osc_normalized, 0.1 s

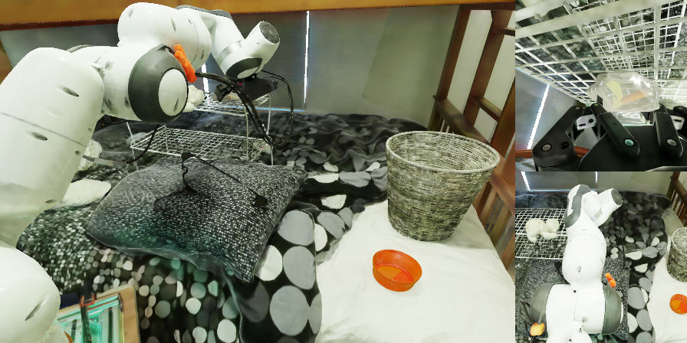R 537 678 351, -19 75 -64, -93 -34 -13, 53. Camera 230 -347 621, 33 81 -49, 92 -40 -4

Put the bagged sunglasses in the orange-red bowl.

[0.000, 0.000, 0.000, -0.003, 0.001, 0.002, 0.72]
